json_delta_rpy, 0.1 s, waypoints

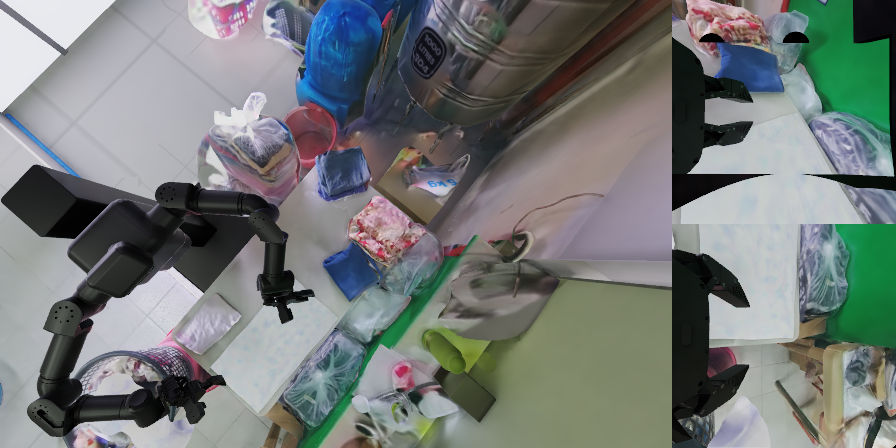R 525 -342 145, 51 -9 -86, -4 -100 8, 107. L 564 210 86, 53 34 -78, -25 -81 -52, 39. Camera 534 429 1438, -6 9 -99, 77 64 1

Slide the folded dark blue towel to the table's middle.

{"right": {"position": {"x": -0.2, "y": -0.2, "z": -0.4}, "rotation": {"roll": 0.2, "pitch": 0.3, "yaw": 0.2}}, "left": {"position": {"x": 86.0, "y": 87.3, "z": 1.9}, "rotation": {"roll": -8.3, "pitch": 6.2, "yaw": 11.8}}}
